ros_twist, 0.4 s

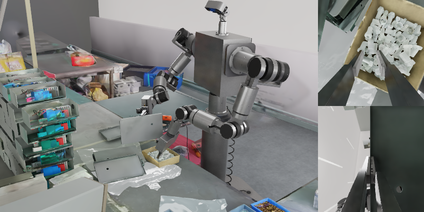R 441 -43 235, 53 85 3, -3 5 -100, 2. L 389 99 53, 27 -32 -91, -77 -64 0, 23. Camera 951 1612 924, -32 -88 -34, -94 35 0

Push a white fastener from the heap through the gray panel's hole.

right_twist: {linear: {x: 0.000, y: 0.000, z: 0.000}, angular: {x: 0.00, y: 0.00, z: 0.00}}
right_gripper: {position: 0.000}
left_twist: {linear: {x: 0.001, y: 0.002, z: -0.002}, angular: {x: 0.02, y: 0.00, z: -0.01}}
left_gripper: {position: 0.024}
